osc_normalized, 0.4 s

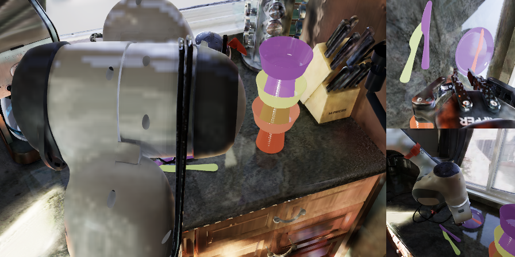R 553 -211 109, 45 5 -89, 89 8 45, 28. Camera -201 -12 860, 67 -20 -72, -29 -96 0

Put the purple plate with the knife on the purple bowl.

[0.029, 0.029, -0.092, 0.010, -0.016, 0.066, 0.35]
